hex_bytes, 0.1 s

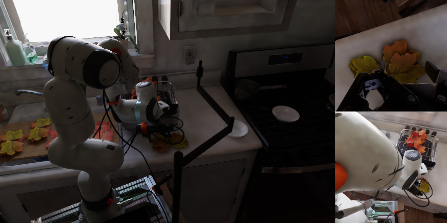R -38 889 900, 17 99 0, -98 17 11, 77. Camera 936, 0 61 79, 100 -1 0

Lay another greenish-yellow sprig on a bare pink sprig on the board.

8017FF8158008008001C2
